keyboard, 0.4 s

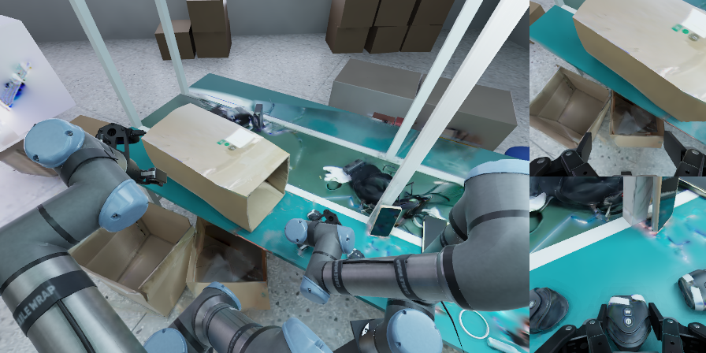R 261 899 464, 56 77 32, 50 0 -87, 54. L -328 517 427, -2 89 46, 100 -1 7, 87. Camera 926, 0 75 66, 100 1 0

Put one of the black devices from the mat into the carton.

R> a18 r42 w4 q6 j1 x14
